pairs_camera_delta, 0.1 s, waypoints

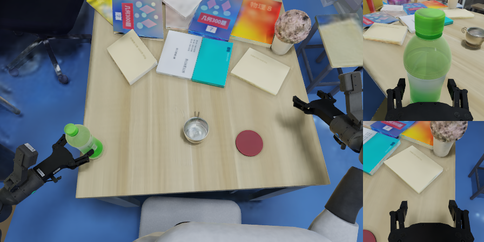R 384 -74 771, -18 -55 82, 97 -22 7, 72. L -296 68 755, 65 -57 51, 74 63 -24, 72. Camera 831, 0 -37 -93

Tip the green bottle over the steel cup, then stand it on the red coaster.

L: position x=+6 y=-5 z=+3 rotation rx=+0.0 ry=+0.1 rz=-0.1 grip=-52
